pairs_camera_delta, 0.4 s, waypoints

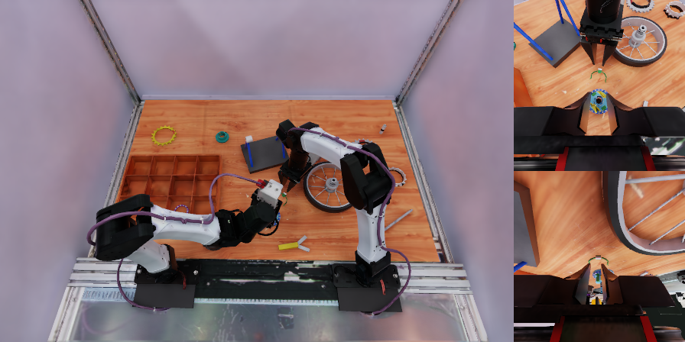R 107 52 1011, -2 55 83, 74 57 -36, 23. L 45 110 920, 47 -44 77, 85 45 -27, 34. Camera 936, -2 -51 -86

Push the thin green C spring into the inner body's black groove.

R: position x=+2 y=+3 z=-3 rotation rx=-1.1 ry=+0.7 rz=-0.1 grip=-1 | L: grip=+1
